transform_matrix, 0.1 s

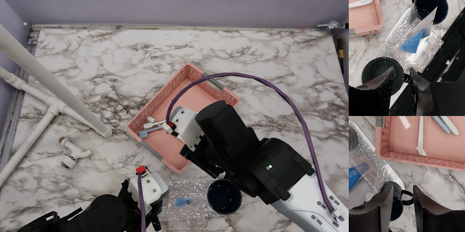R 260 -65 180, 28 43 -86, 87 -50 3, 30. L 146 44 181, 38 -68 -62, -76 -62 22, 24. Camera 148 0 756, 34 1 -94, 2 -100 0
right matrix: 0.417 0.865 0.278 0.260 0.752 -0.500 0.429 -0.065 0.511 0.030 -0.859 0.180; gripper: 0.030
left matrix: 0.533 -0.757 0.378 0.146 -0.391 -0.617 -0.683 0.044 0.751 0.216 -0.625 0.181; gripper: 0.024

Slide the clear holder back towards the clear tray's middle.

right matrix: 0.548 0.733 0.404 0.244 0.644 -0.677 0.355 -0.067 0.534 0.065 -0.843 0.199
left matrix: 0.528 -0.719 0.452 0.166 -0.156 -0.606 -0.780 0.036 0.835 0.342 -0.432 0.227
